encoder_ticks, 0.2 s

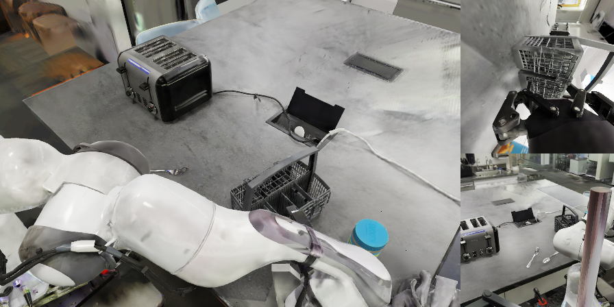R joints -65 65 2 -62 59 79 -51, 493 -444 81, 56 79 -25, 6 27 96, 88. Camera 67 -619 765, 52 46 -72, 66 -75 0
1308,2786,2074,1341,2724,2944,1463,88

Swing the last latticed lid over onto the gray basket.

1306,2774,2077,1306,2730,2951,1457,48
